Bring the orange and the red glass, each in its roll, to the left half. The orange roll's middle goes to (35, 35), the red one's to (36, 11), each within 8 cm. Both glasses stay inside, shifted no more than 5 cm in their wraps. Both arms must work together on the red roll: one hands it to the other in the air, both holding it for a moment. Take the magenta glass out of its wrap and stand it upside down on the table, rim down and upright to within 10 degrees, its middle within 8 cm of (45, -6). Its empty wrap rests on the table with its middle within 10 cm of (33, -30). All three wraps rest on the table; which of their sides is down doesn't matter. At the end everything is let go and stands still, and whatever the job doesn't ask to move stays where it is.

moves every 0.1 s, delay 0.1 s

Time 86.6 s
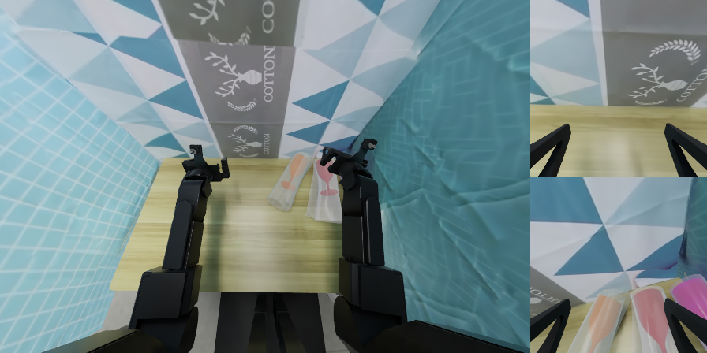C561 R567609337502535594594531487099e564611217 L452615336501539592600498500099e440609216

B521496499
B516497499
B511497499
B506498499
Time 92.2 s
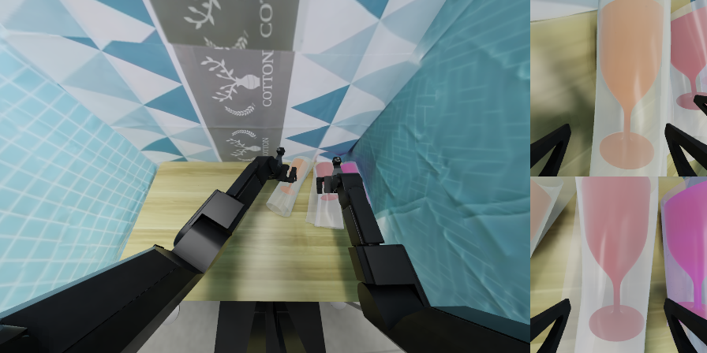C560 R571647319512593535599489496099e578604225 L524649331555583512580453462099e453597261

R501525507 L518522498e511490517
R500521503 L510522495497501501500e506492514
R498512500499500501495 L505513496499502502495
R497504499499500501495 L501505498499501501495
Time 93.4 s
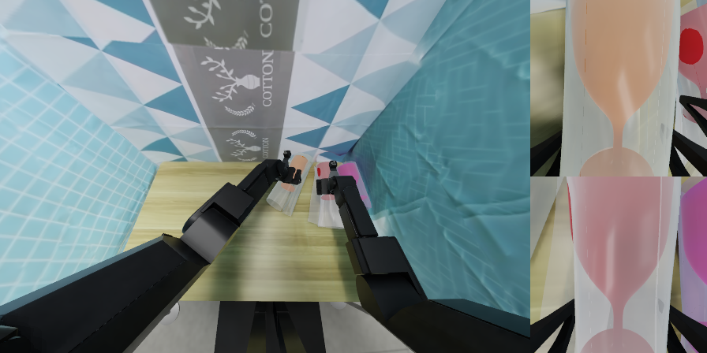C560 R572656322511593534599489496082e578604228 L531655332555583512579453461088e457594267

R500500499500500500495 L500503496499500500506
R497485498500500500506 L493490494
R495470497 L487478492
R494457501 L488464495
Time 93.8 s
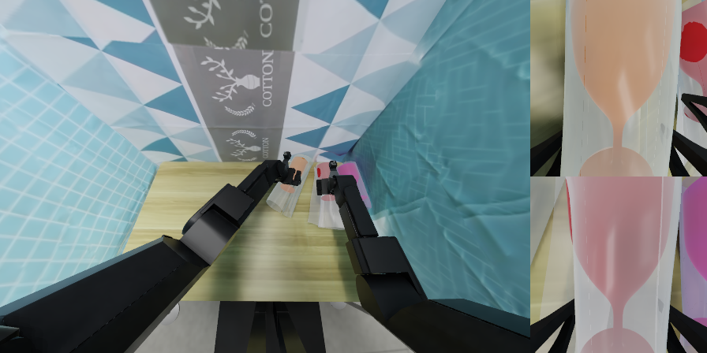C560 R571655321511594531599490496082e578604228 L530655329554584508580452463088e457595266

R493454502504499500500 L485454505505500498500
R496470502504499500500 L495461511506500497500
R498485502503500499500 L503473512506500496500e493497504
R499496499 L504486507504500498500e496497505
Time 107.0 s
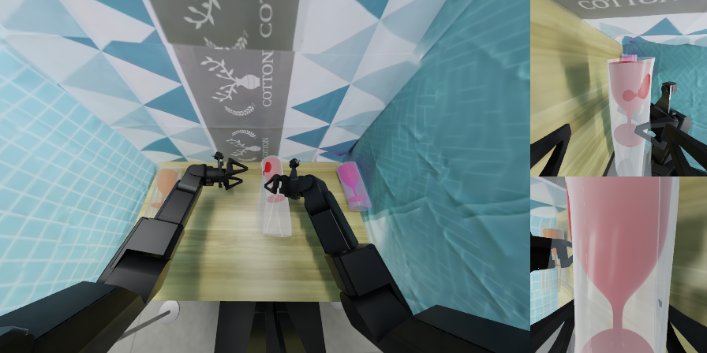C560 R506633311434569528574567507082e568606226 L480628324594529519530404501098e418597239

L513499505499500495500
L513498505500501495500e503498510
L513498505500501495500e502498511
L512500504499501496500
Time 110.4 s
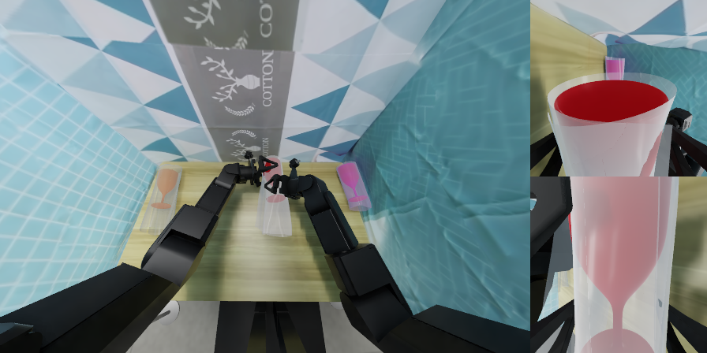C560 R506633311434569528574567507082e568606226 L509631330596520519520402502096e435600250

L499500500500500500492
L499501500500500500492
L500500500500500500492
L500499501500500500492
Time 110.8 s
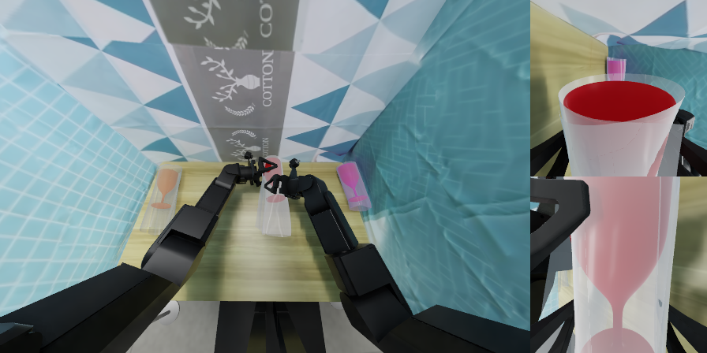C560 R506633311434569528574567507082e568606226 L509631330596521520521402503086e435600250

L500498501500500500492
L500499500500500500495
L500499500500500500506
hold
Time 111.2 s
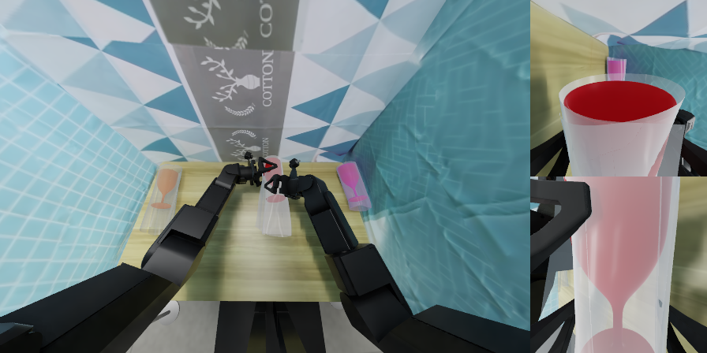C560 R506633311434569528574567507082e568606226 L509632330596521520521402503085e435600250

hold
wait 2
R500499500500500500519
R500499500500500500519
R500499500500500500513
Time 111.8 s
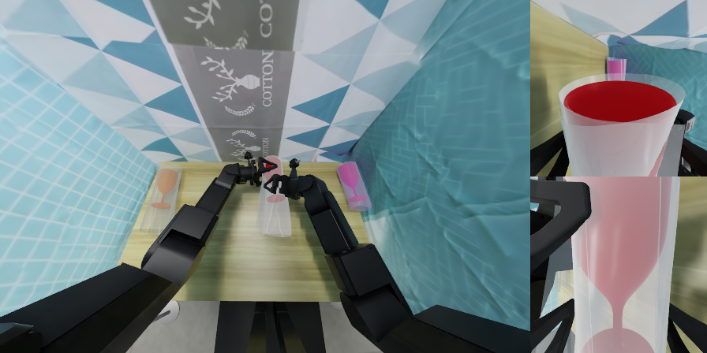C560 R506633311434569528574567507092e568606226 L509632330596521520521402503085e435600250

hold
hold
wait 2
R510490496503503500500 L498501500
R520479493506505499500 L496503501
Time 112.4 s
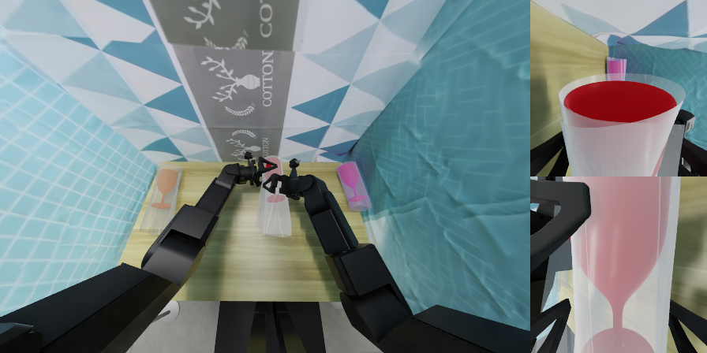C560 R506632311434569528574567507099e569606225 L509632330596521520521402503085e435600250

R525473489507506499500 L494503502
R527482493505507494500 L491505503
R525490498504507489500 L488505505500499502500
R518497501502506487500 L477506506500500509500
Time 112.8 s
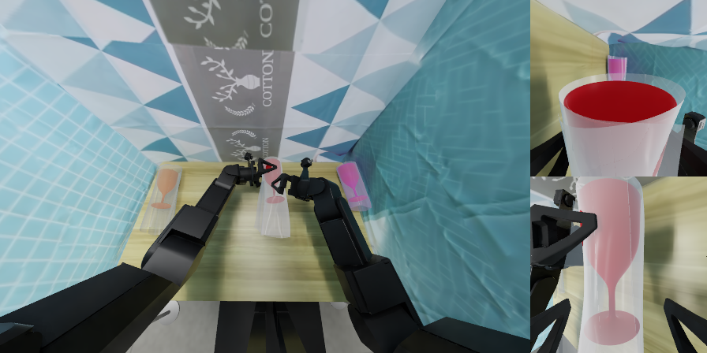C560 R516626309442572539579561504099e571606220 L508633329596521519521402503085e435600250

R516504502501506484500 L469505506500500516500
R511507502500505484500 L461502506501500519500
R511507503499505484500 L464497505503501519500
R511506507499505484500 L469496504502502518500
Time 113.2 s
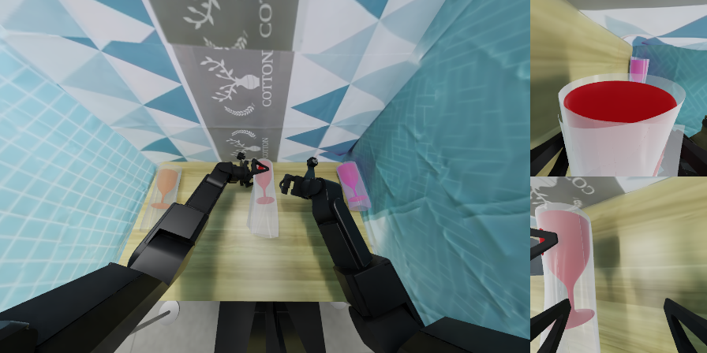C560 R527630315466583545592540495099e574608225 L498639334589542518541409507085e430599255

R511508507499505484500 L470496504502502518500
R513513505498504483500 L468497506502502519500
R512514503496504483500 L468497505502503518500
R514513505496504483500 L468498505502502519500
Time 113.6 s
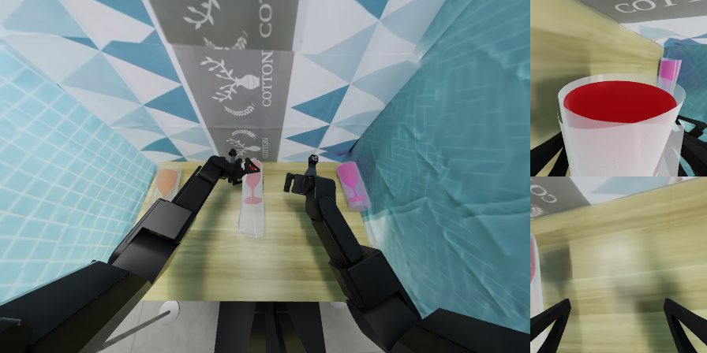C560 R535633318493588546598514487099e573607231 L486641335575564516564424506085e422596256

R515512506496503484500 L468499504501502519500
R519513504495502484500 L469499503501502518500
R522513504495502483500 L468499504501502518500e488489507
R526512504494501482500 L468499504500502518500
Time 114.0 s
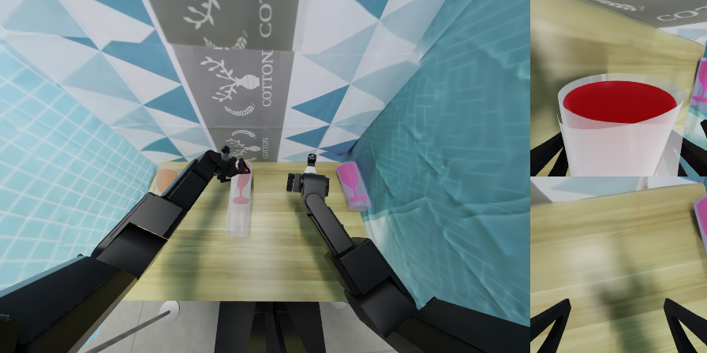C560 R542636320517589542598490481099e573607236 L473644336555583513583444505085e416591259

R529512504493501482500 L469499504500501518500
R534511504493501481500e503498506 L468499504501502519500
R533512503493500482500e500499503 L467500504501502519500
R535513501491501484500 L467501503500502519500
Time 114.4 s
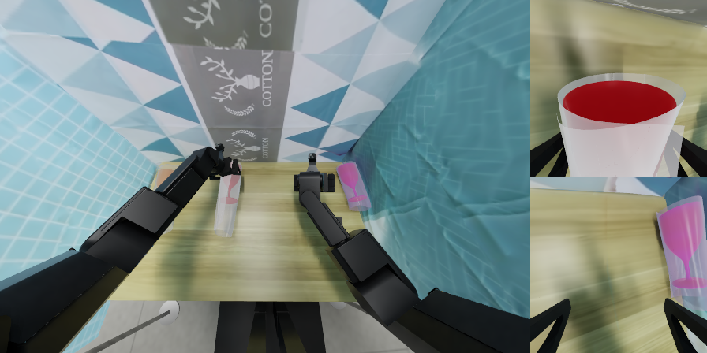C560 R554639323541584536591463483099e576606241 L461646336531594511595469504085e412588262

R536511502490500483500 L467501503500502519500
R541507505492499482500e506497505 L467506503500501517500
R542508503491499482500e503499500 L467511502499500515500
R525510498493502492500 L476509501499499510500e494489508
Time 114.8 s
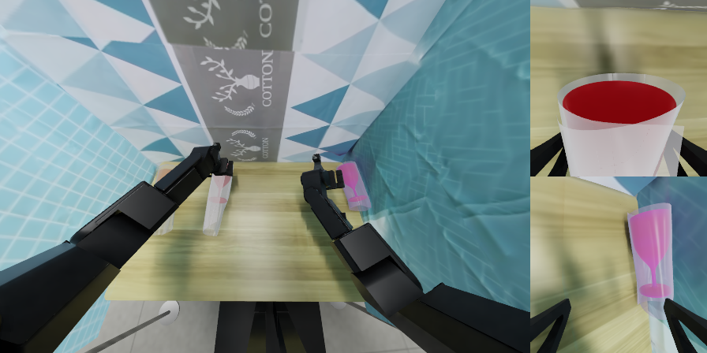C560 R569641325561574529579439489099e578605243 L451647337507599512600492501085e410584266

R522510498493500491500 L482517500499499504500e496493505
R530506502492499486500e499499502 L483524501
R526505502494499489500e493502499 L485521498498498502500
R526510498493502492496 L490515496498498502500
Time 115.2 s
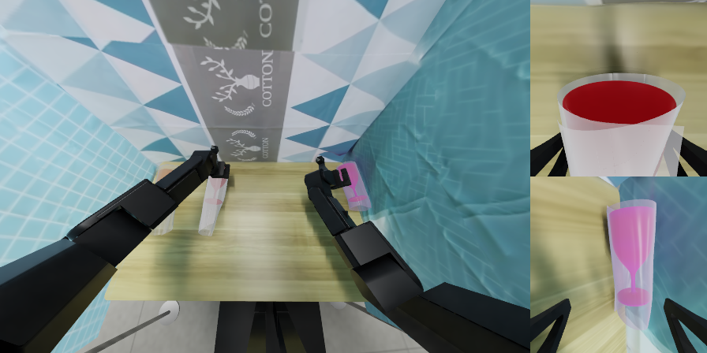C560 R580643326572565524567426496099e579604244 L444654338501599511600499501085e410582267

R527509499491500487500 L496512498
R521508500493500490500e494500502 L499510497
R511504500497500496500e492502498 L499506497498500500515
R501506495498503502500 L499503498499500500515
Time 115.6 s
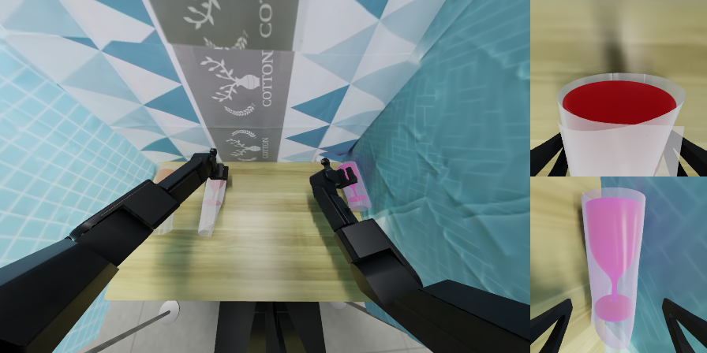C560 R588642322581555519556417501095e577603240 L441655334499599511600501501087e408581263

R495505497 L498503498499500500510
R496505497 L499502497
R496505496 L499502497
R497504498 L499501498
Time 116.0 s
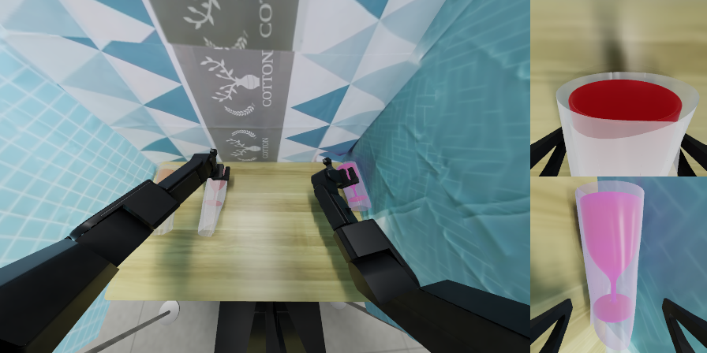C560 R588643322581556518557418501095e576603240 L441656333500599511600500501098e408581263

R498502498
R499501498 L499486498
L498470497
Re487504493 L503461499
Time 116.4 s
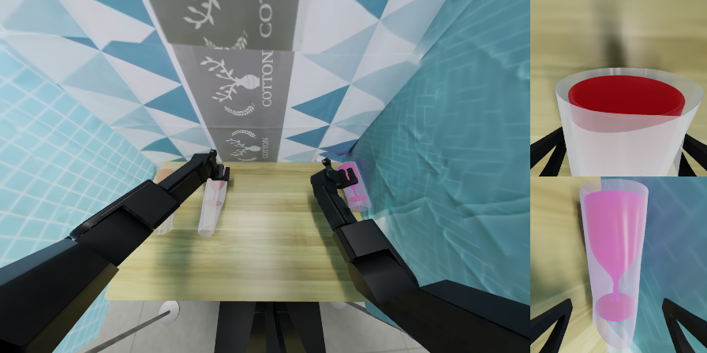C560 R588643321581556518557418501095e575603239 L441654332500600508600500502098e408581263

Re483505492 L499469501503501500500
R499502496 L500474501
R504498500 L501475500
R504497502 L499475502
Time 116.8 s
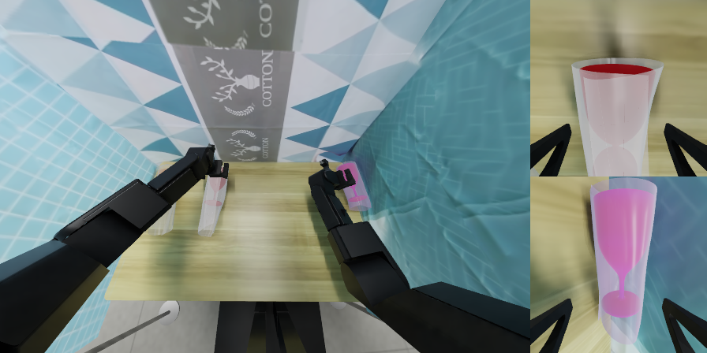C560 R587646326580558517558419503095e573606243 L444646334501600507600499502098e406580266

R504497502e483504493 L497478503
R502498501e480504492 L498480504e489485507
R495503496500502503500 L498482505e489483508
R495499500 L497484504503502502500
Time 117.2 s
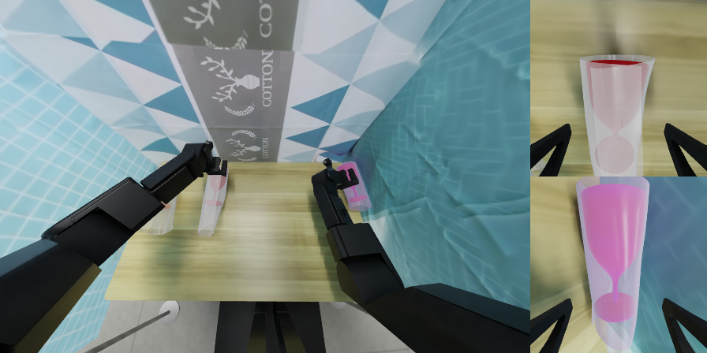C560 R590646326581557516557418502095e570607242 L444641334501600507600499503098e403578267

R500497502 L499487502
R501497502e486502496 L500488501
R500498501e484502496 L498487501e492486506
R498502497 L497489502e491484507
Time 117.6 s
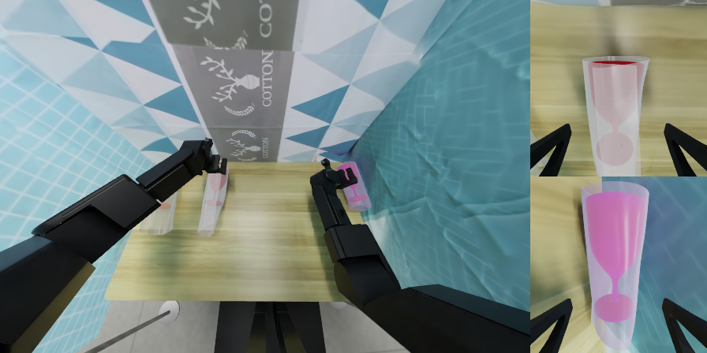C560 R589645326581556518556417503095e568607241 L444638334501600508600499502098e401575268

R502500499 L496489504
R502499500 L499494503
R502499500 L500495502
R502499500 L499495502
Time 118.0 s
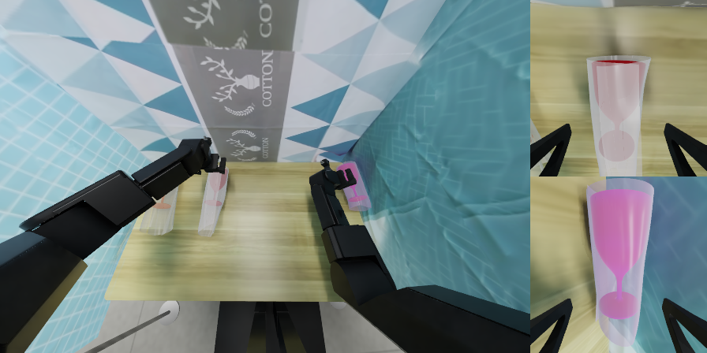C560 R588646326581557518557418503095e566607241 L443636334500600508600500502098e400572270

L500495502
L499496502
L498497502
L498498501
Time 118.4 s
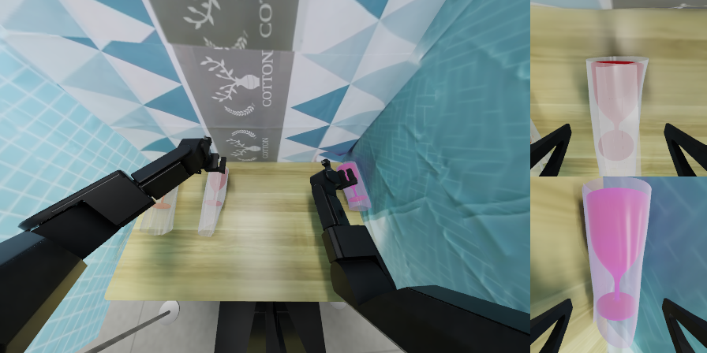C560 R589646326581556518557418503095e566607240 L444635334500600509600500502098e400572270

hold
hold
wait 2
R512508505
R523516509501499501500
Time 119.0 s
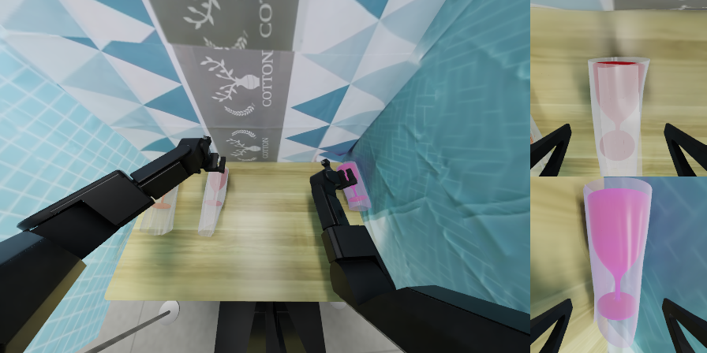C560 R589646327580556520557418502095e566607241 L443635334500600509600500502098e399572270

R527521507
R532517507
R531517507
R525514504498501499495
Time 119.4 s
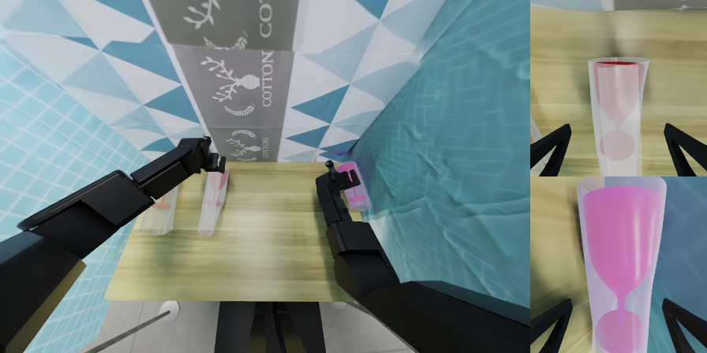C560 R597653329579557521558419502095e569606243 L443635334500600509600500502098e399572270

R520510502498501499495
R512505501498501500492
R508501502499501500492
R505500502500501500492
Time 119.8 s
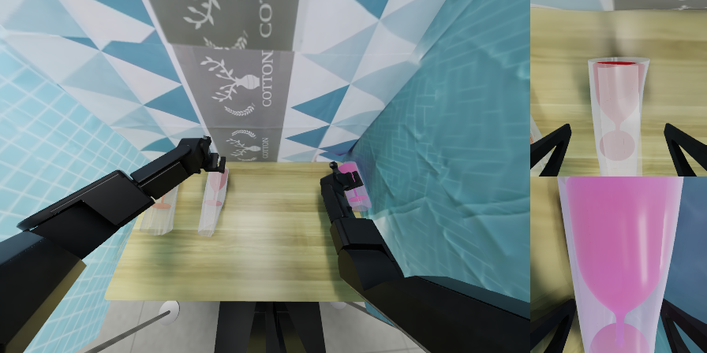C560 R602655330580557520558418502086e572606246 L443635334500600509600500502098e399572270

R503501501499501500492
R503502501499500500492
R503502501499500500492
R503502499499500500495
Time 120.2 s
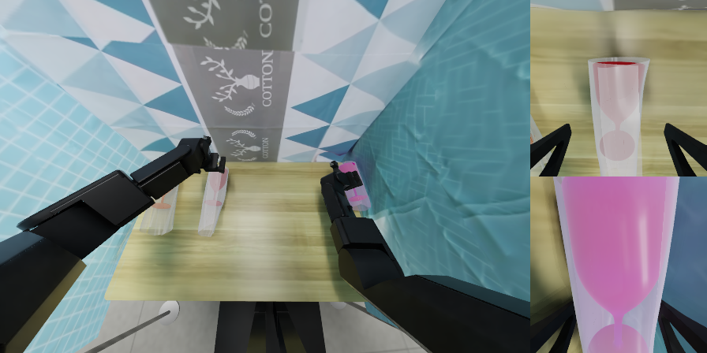C560 R602655331580557520558418502080e572605246 L443635334500600509600500502098e399572270

R502502499499500500495
R487493497499499500506
R471484496
R460477498501497500500
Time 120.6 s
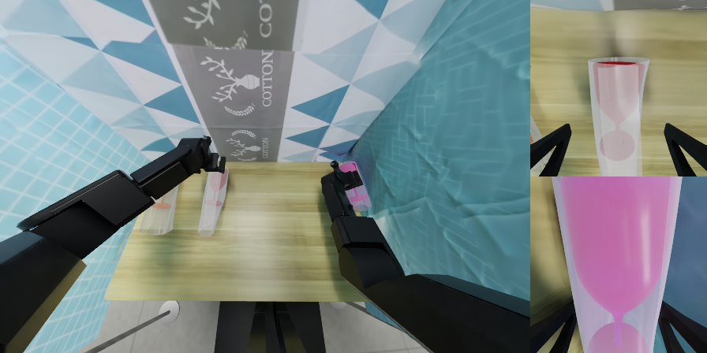C560 R602654330580557517557418503080e571605246 L443635334500600509600500502098e399572270

R452473502504496501500
R469477506505497501500
R488484506505498500500
R498490503
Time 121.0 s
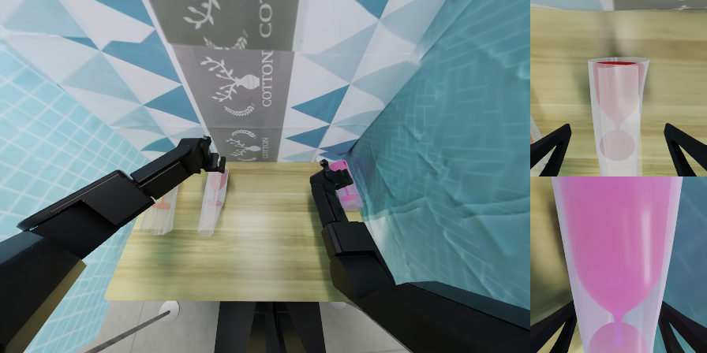C560 R589649329579558520558419506080e566607243 L443635334500600509600500502098e399572270

R499492502
R499492503
R499492502
R499493502
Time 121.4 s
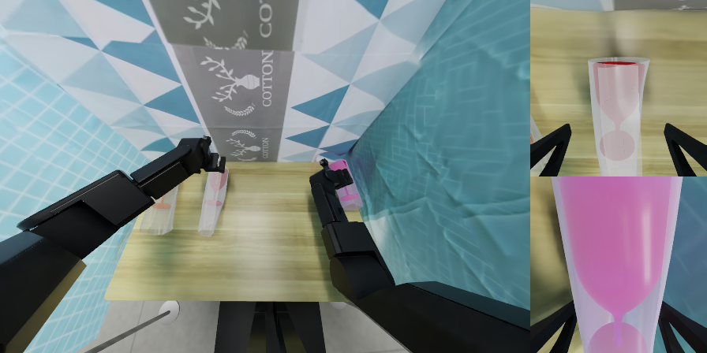C560 R587647324579558520558419504080e564605238 L442634330500600509600500501098e397570266

R500496501
R500498501
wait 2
R488497501497495494500
R476495503495489489500
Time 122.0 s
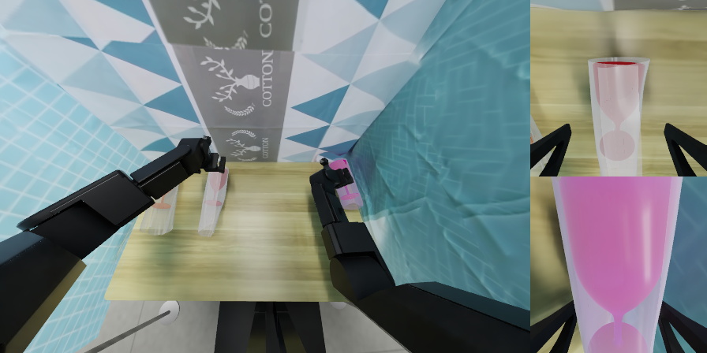C560 R587645325581555522556417505080e564605238 L442634330500600509600500501098e397570266

R467498503494487489500
R469500500493487487500 Le497492505
R467501501493487488500 Le497490506
R465503500492487488500 L499499499
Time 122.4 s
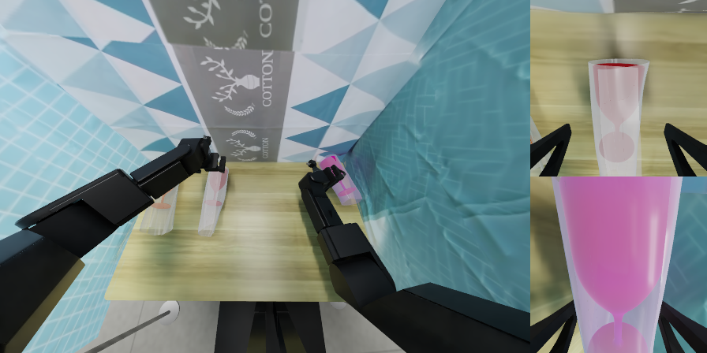C560 R577640327585540534536408518080e563606237 L442633330500599510600500501098e397569266

R466503500492487488500e486501498
R466503500492487488500e485501498 L501502498
R466505498491489489500 L501501498
R467503500492487487500 Le497491506
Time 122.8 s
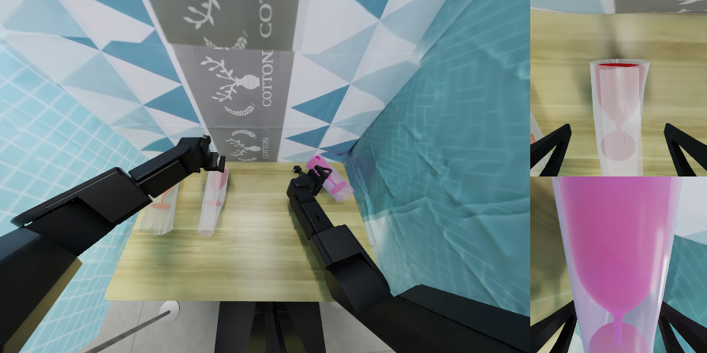C560 R565638328585526546513406530080e560606237 L441633331499599510600500501098e397568267

R468502501493487487500 Le497490506
R468502501492487487500 L497497502
R468502501492487487500 L500497503
R467500501493487487500e490500501 L501499501
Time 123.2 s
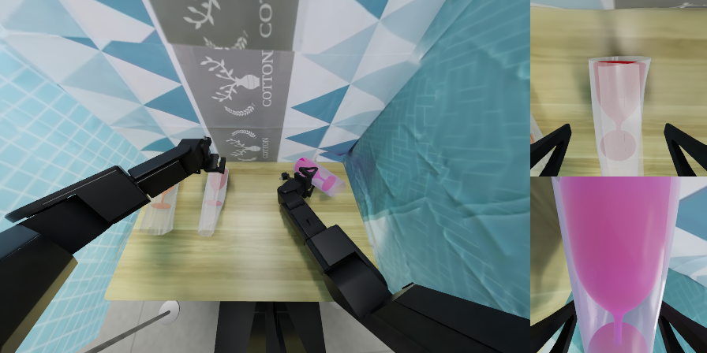C560 R552637329579514560487409539080e559606238 L441634330499600509600501501098e396566268

R467500502493487487500e489500501 L501499502
R467503500492489489500 L500499501
R467502500493487487500 Le498492505
R468500502493487487500 Le498492505
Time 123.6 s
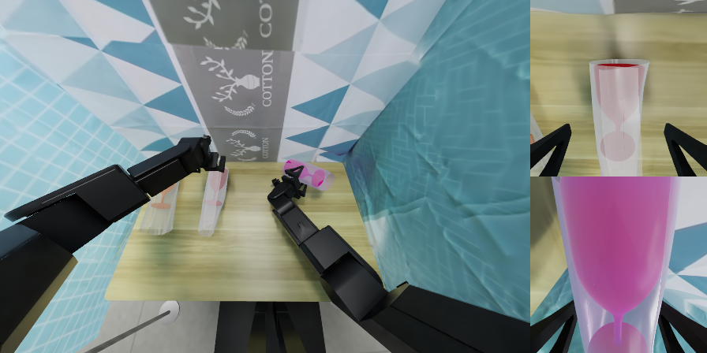C560 R540635329569505573462417541080e557606239 L442633331500599510600500501098e396566269

R469499503493487487500 L497500500
R469497504494487487500
R469495506495487486500
R469492508496487486500
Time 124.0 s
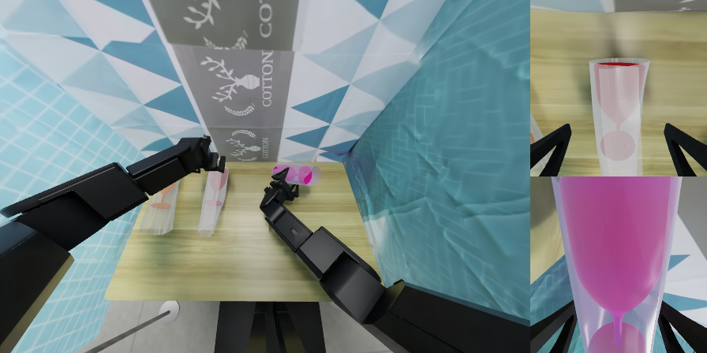C560 R527635329554501584439432540080e556605241 L441633330500600510600500501098e396564270

R469493508495487487500
R469494506495487487500
R469492506496487487500
R469491508496487487500 Le498493504
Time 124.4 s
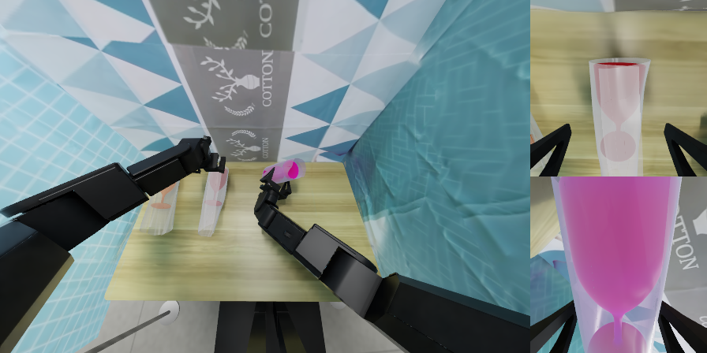C560 R514634330537500593420449531080e555604246 L441634330499599510600501501098e395564270

R474491508497489488500e500491524 L504484498500502499495e494487504
R478491507498491490500e501491523 L506469497502506500495
R481491508498491491500 L511463498504507499492
R481490507498491491500 L513463496503507499492
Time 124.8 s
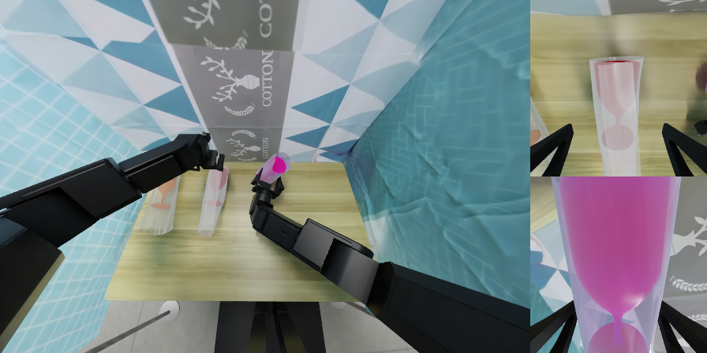C560 R504633331522501598409465521080e554601253 L443626330500599511600500498093e393560271

R480491506498491491500 L515464495502507499492
R480490507499491492500 L513464496503507499492
R479490507498491491500 L516465497503508499492e495475511
R478490507497490489500 L519467495503509499492e497473513
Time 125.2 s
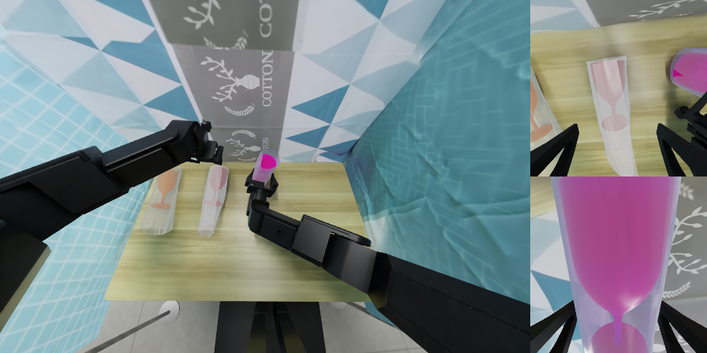C560 R495632331509505599403478510080e553599259 L447612328502599514599500489080e391553272

R481490507499491492500 L517473497503508500492
R480489507499491492500 L523480497502509499492
R478492506497490489500 L530484496501511499492
R480489507500491492500 L527486498502510499492e509484517
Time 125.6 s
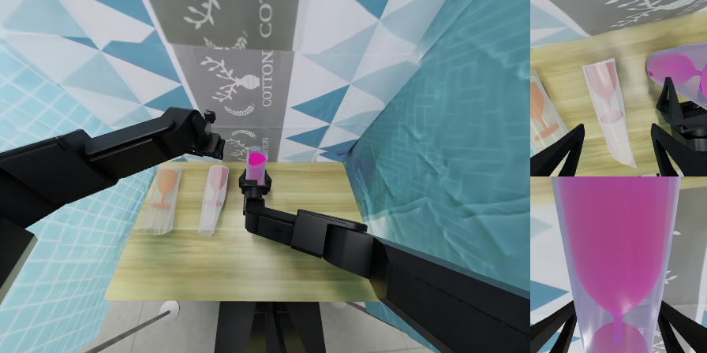C560 R487631332497511599400492498080e551595266 L453602328503599517598500479068e391546277

R487496507501495496500e492489516 L535491499502511498492e514485521
R493508504500498497500e491493508 L536495500502513499492
R496513504500498496500 L540498500502513498492
R499511506500500497500 L540500500502512499492
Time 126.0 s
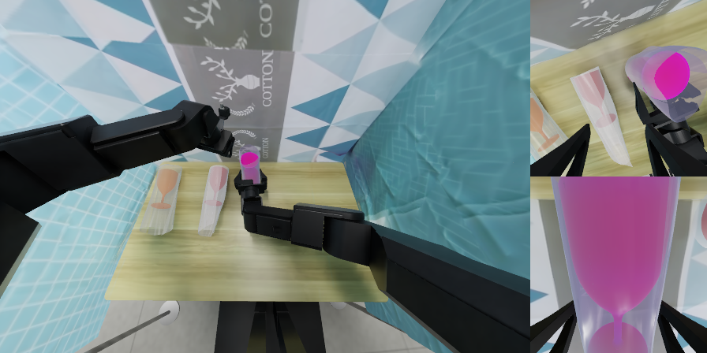C560 R483632332490513599401498490080e549592271 L464599328507598519593500464056e395542283

R501508507 L539500502502512499492e524494522
R502508506 L541501502501512499492e525492523
R502505504500501499521 L523500502501507500492
R502503504500501499521 L508502503500501500492
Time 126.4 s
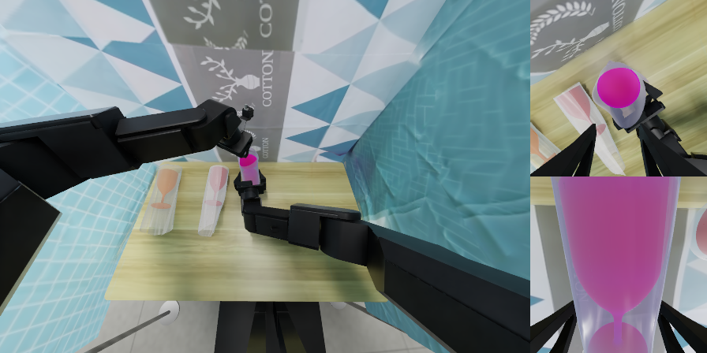C560 R482635332488512599401500488083e548592271 L479598327512597520586500448044e403541290

R502502504500502499514 L500503501499499500492
R503502504 L499503501499499500492
R502502503 L500503501499500500492
R503501503 L499503501499499500492
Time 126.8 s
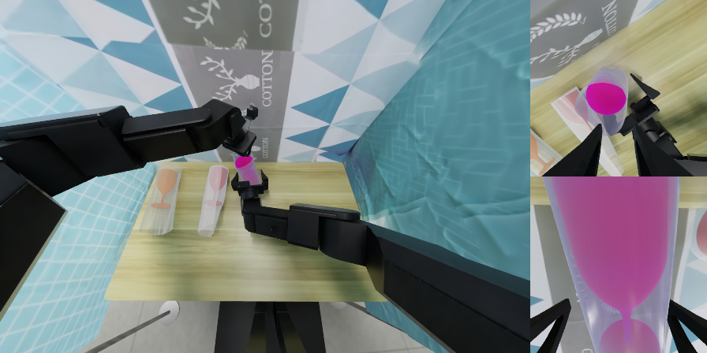C560 R483637337488511599401500488099e549593276 L483599332513597520585500448031e406543296

R503501503 L499502501500499500492
R501500502 L501501500500500500492
L501501499499500500492
L500501499500500500494
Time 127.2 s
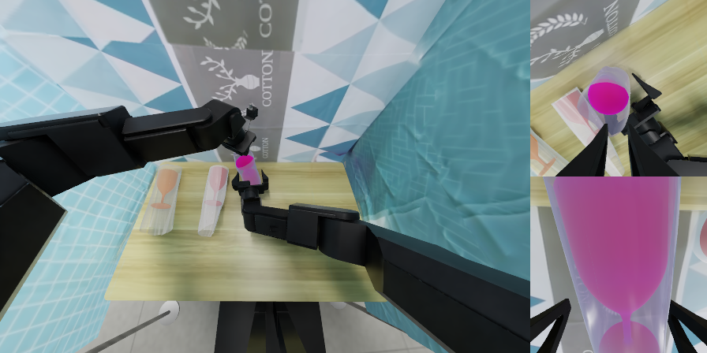C560 R484637338489512599401500489099e548593276 L482600333513597521585500448019e406543296

hold
hold
hold
hold
R501495487
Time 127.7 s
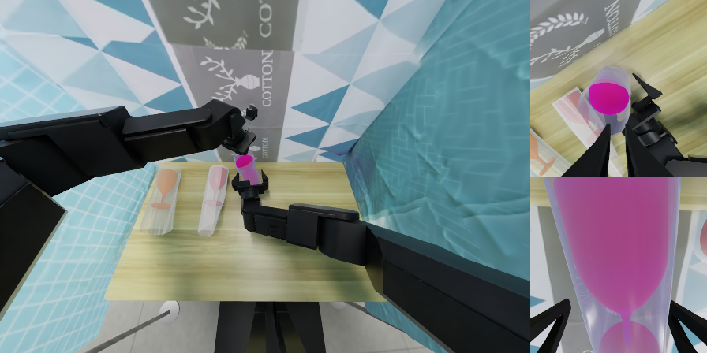C560 R484637338489512599401500489099e549593275 L482600333512597521585500448015e406543296

R502492476
R497491470500497502500
R498495479500497502500 Le501490504
R500496483 Le501488505
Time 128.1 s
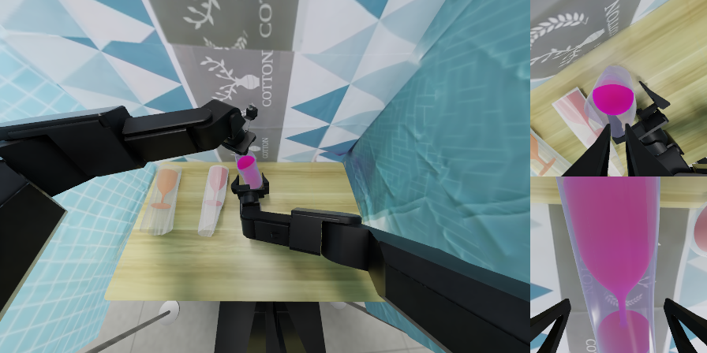C560 R485635331491512599400501491099e550595273 L483601332513597520586499449015e406542296

R500494484 L498496503
R499495482 L500496503
R499496484 L500498501
R499496487
